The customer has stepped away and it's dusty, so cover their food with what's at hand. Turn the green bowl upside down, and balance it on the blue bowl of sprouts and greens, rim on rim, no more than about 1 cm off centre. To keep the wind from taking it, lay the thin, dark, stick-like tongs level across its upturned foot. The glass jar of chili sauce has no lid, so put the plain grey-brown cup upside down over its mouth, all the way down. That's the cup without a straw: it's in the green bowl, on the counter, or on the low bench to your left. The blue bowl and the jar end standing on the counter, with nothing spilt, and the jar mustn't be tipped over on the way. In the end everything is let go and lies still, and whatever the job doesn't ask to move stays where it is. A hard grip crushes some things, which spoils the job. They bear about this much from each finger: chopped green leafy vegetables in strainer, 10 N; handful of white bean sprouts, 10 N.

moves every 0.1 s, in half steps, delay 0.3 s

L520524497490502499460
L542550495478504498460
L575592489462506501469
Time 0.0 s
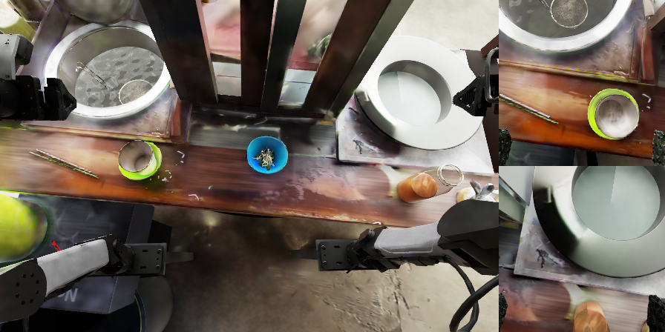C571 R617606321498587548600501504094 L407606318498588548600501502094

L595622485450506504489
L598642479445502510494
L592646476447498516500
L580644478454492523500
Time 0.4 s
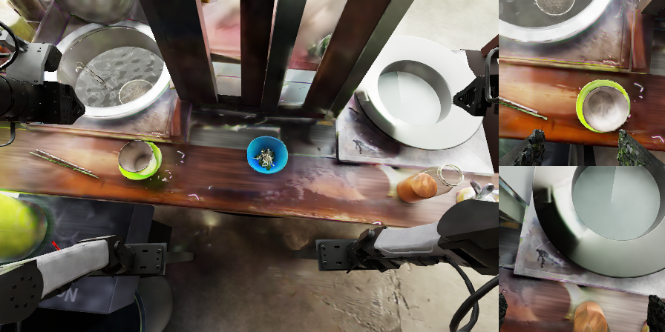C571 R617606321498587548600501504094 L416614317501592538600501495048

L571640485460492527500
L541616493474490522500
L514592497487488517500
L494550500497488512500
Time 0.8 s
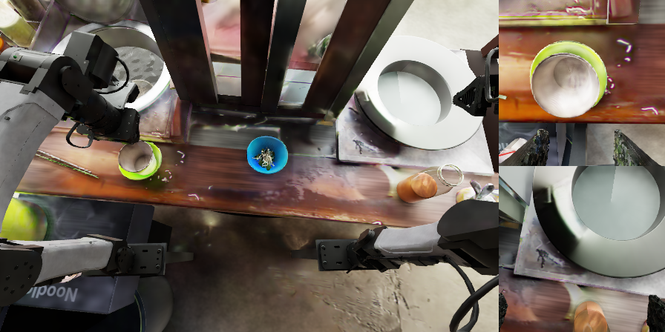C571 R617606321498587548600501504094 L434638313496600509599505487045

L490520501499492508500
L492508499500494506500
L490508493496496506500
L491508491493496508500
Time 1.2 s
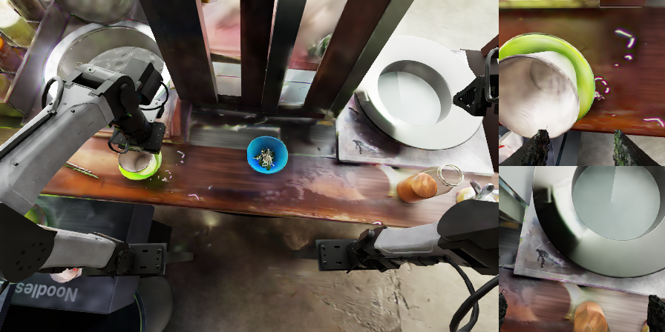C571 R617606321498587548600501504094 L439652313490599501599510489045

L489508489493496508500
L491506489494498506500
L493504487494498504500
L493502487494500504500
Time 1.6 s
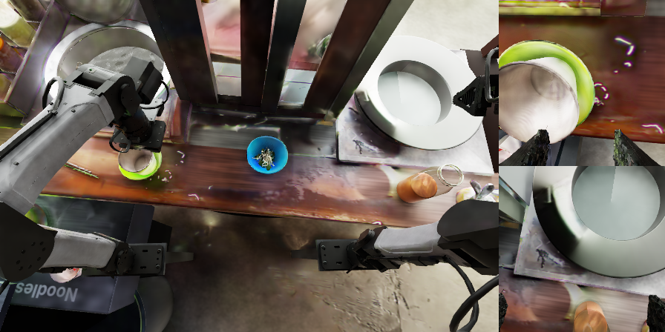C571 R617606321498587548600501504094 L439652314489599503599511490045

L495502488494500504500
L495502490
L497502492
L498500494
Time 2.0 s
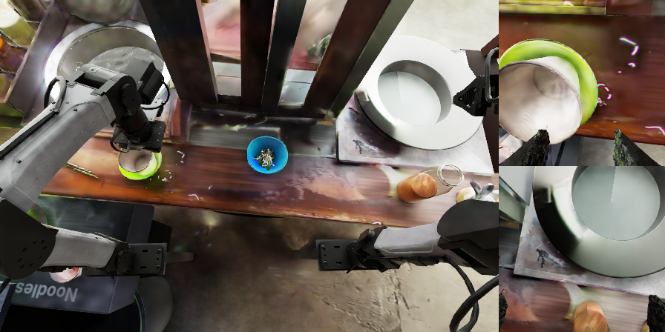C571 R617606321498587548600501504094 L438653314488599502599512491045

hold
hold
hold
hold
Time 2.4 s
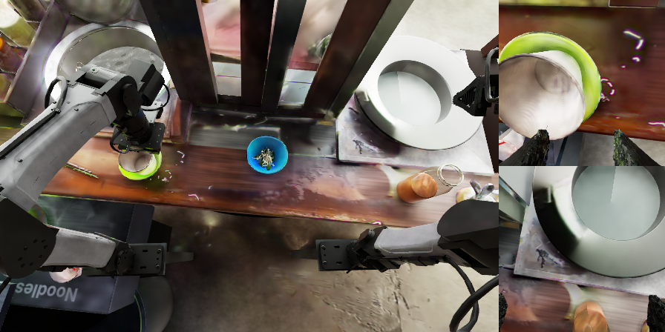C571 R617606321498587548600501504094 L438653313487599500599513491045

L500520500
L500540498
L498556502
L501560514508500497500
L502554526512500495500
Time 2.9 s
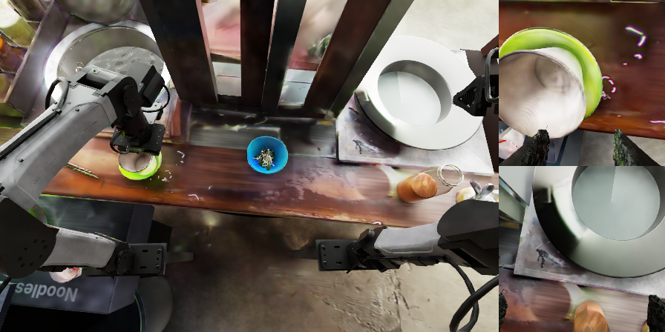C571 R617606321498587548600501504094 L437655311486599497599514490045

L504550530514502495500
L504530532514500495500
L506516532512502495500
L506504530512502497500
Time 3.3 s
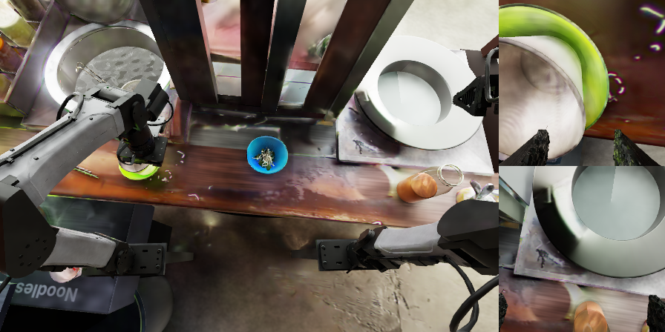C571 R617606321498587548600501504094 L436664308485599494598514490045

L504502524510502497500
L502500522508502497500
L503500520508502497500
L503500516506502498460
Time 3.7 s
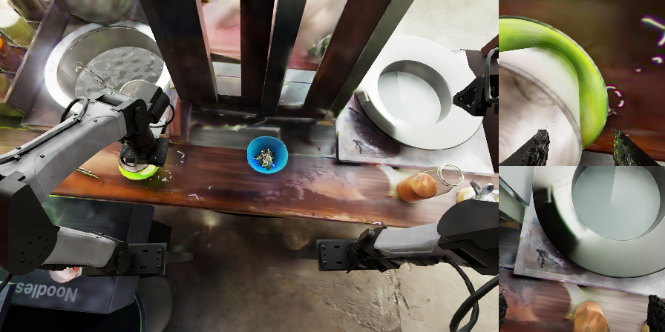C571 R617606321498587548600501504094 L436667309486599497599514491045

L503500512504502498460
L502500506502502498477
hold
hold
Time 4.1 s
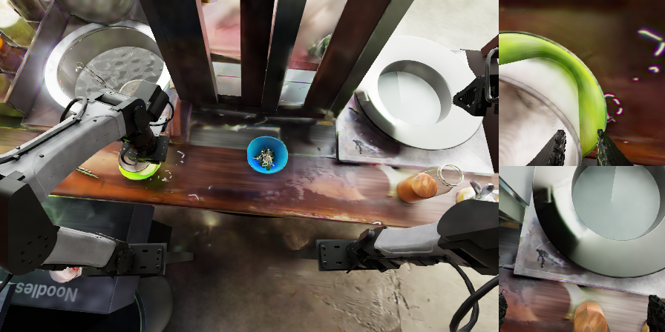C571 R617606321498587548600501504094 L437667311487599499599513491013

hold
L502474502
L502448502
L504416502
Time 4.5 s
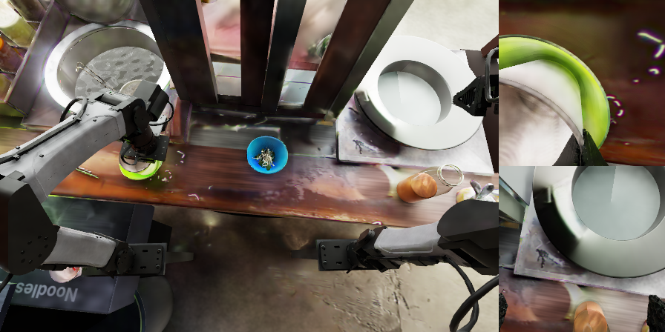C571 R617606321498587548600501504094 L436667312487599500599513490003

L504392496
L533388486507500486498
L560394474516500473498
R470508492497504514500 L602400469525502452498
R439518484494508530500 L640398474535502434498
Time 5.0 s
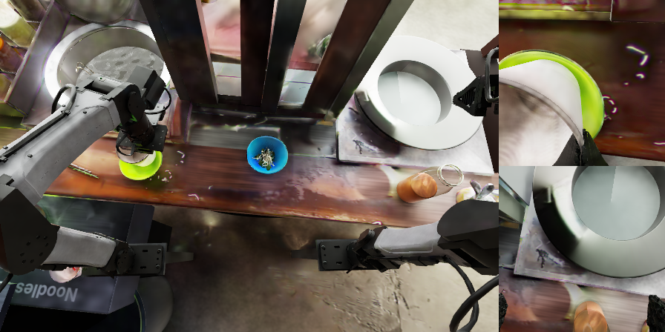C571 R617606321498587548600501504094 L437657316488599504599513490003

R394528470490516555500 L666408484536502418498
R354526460491522576500 L679420497535500408498
R335516454490526589500 L686434501525502404498
R331510456487530597500 L694438508521506399498
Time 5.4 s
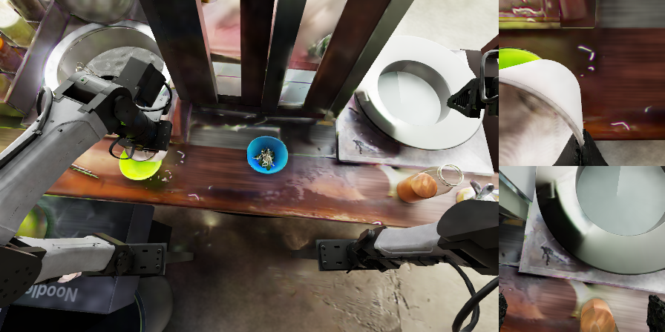C571 R614610321493589545600507501094 L451645313506598517599496487003

R338508464481530603500 L701430514517508395498
R346508469477530605500 L703418516518512391498
R357502474470528606500 L707402517516516387498
R365496476467528604500 L709398515514520385498
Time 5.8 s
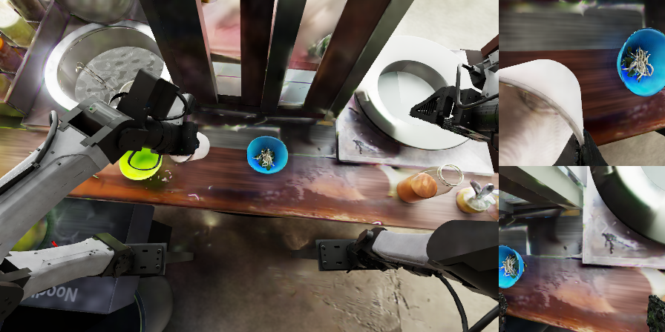C571 R594617316466584542590542488094 L475641312543587526590460483003

R377488483465524600500 L708398511510524384498
R387484488463522596500 L700390504508526384498
R404480501475518570500 L687376499508526384498
R419482512486514549500 L675362494510526384498
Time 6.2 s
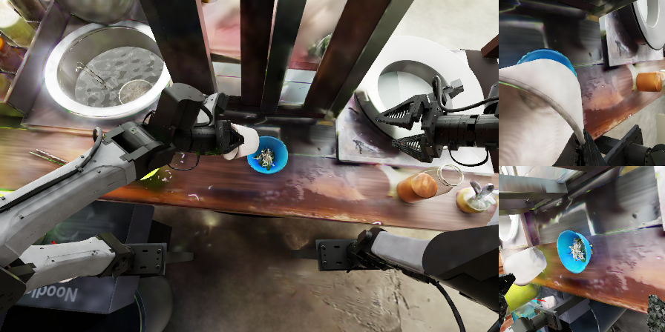C571 R575624312435568534560573467094 L503639314577559526564426479003

R445474514498510530500 L641366486511522397498
R469470510502508522500 L610366482512520409498
R485470507503506518500 L565360483515516429498
R488474501501504516500 L531360486518512445498
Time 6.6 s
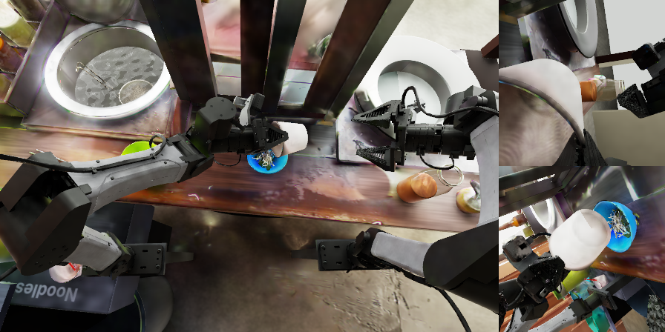C571 R562627311420552530535580452094 L529638317595525520529407479003

R488476497501502514500 L513380487517510459498
R488478495501502512500 L509406485514510471498
R488480495501502510500 L507426482512510477498
R490484493501500508500 L507434484511508481498
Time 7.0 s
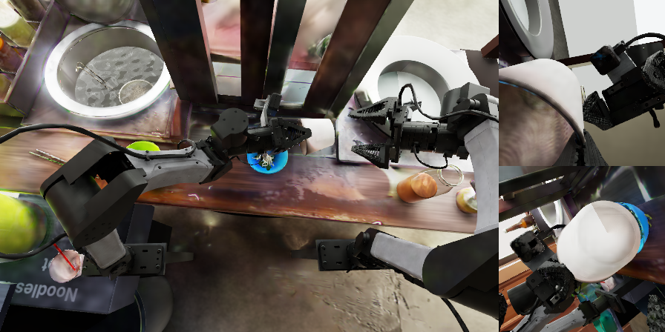C571 R560626313419549532531582452094 L539632317599502517506403478003

R494490494 L507440486511508483498
R498498496 L505456488509506487498
R498502496 L503472488507504492498
R498502494 L501488492
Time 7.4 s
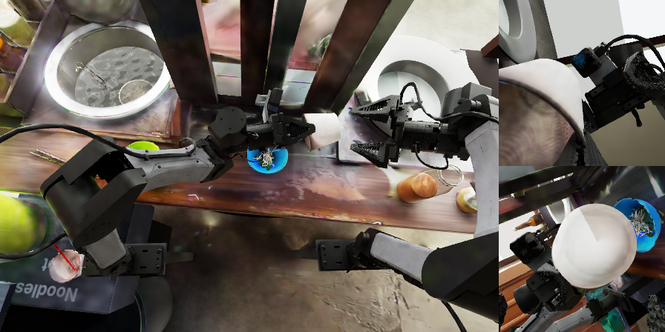C571 R559624313417545533527584453094 L540626316599495515498403475003

R498504496 L500496496
R498504496
R498502496
R500502498
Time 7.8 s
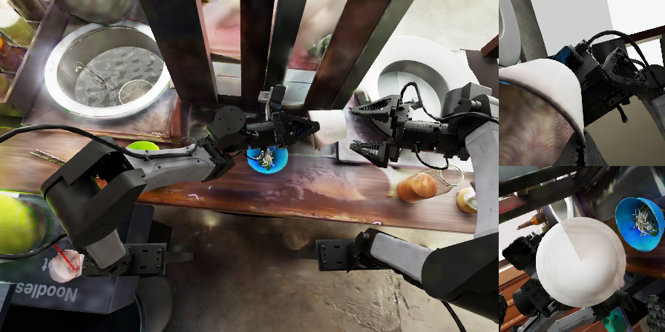C571 R559623312417544534526584453094 L541622315599490512493404472003

hold
hold
hold
R485514513
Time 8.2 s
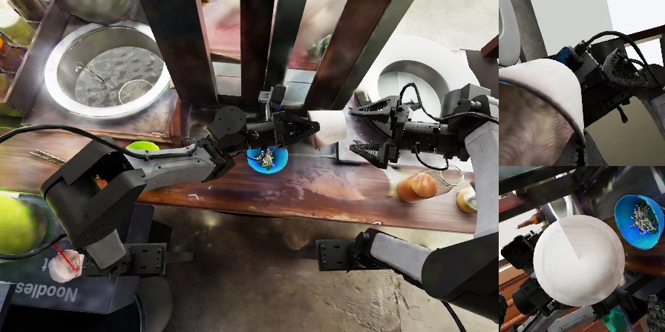C571 R559623312417544533526584452094 L541622315599490512493404472003

R468526526498498500500
R458532533
R459524541
R479510539508506497500
R496498534510508497500
